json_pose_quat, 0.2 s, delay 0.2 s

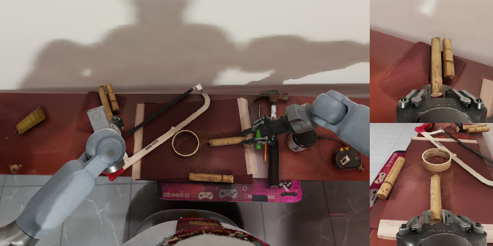R 384 -154 26, -12 70 -70, 99 16 0, 22. L 441 287 19, 54 22 -82, 38 -92 0, 23. Camera 109 20 993, 32 1 -95, 4 -100 0
{"right": {"position": [0.384, -0.154, 0.026], "rotation": [0.294, -0.597, -0.704, -0.249], "gripper": 0.022}, "left": {"position": [0.441, 0.287, 0.019], "rotation": [0.058, -0.935, -0.185, -0.298], "gripper": 0.023}}

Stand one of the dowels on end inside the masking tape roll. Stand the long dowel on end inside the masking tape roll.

{"right": {"position": [0.383, -0.160, 0.077], "rotation": [0.293, -0.592, -0.708, -0.250], "gripper": 0.000}, "left": {"position": [0.441, 0.287, 0.018], "gripper": 0.000}}
